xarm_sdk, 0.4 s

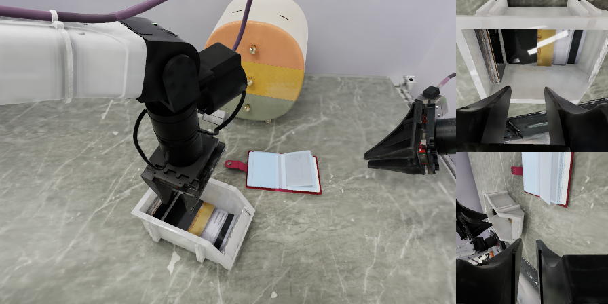R 314 -281 128, 40 74 -54, -7 -57 -82, 19. L 237 50 100, 12 -4 -99, -40 -92 -1, 39. Camera -14 -20 501, 66 -1 -75, 1 -100 3
right.set_servo_cartesian([314.3, -281.4, 127.9, -123.5, -10.0, -21.9])
right.set_gripper_position(179)
left.set_servo_cartesian([237.0, 49.7, 100.3, -179.4, -6.9, -23.4])
left.set_gripper_position(364)

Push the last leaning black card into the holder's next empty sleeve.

right.set_gripper_position(188)
left.set_servo_cartesian([240.7, 53.9, 71.1, -180.7, -10.6, -23.5])
left.set_gripper_position(149)
